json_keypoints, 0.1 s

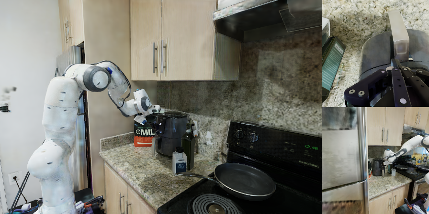R 638 183 205, 41 -6 -91, 14 99 0, 0. Camera -32 -728 569, 60 78 -15, 79 -61 1
{"arm": {"points": [588.7, 190.6, 314.3, 636.8, 173.2, 205.3, 639.6, 193.0, 205.3]}}

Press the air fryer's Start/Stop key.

{"arm": {"points": [599.0, 190.7, 315.5, 647.3, 173.3, 206.5, 650.1, 193.0, 206.4]}}
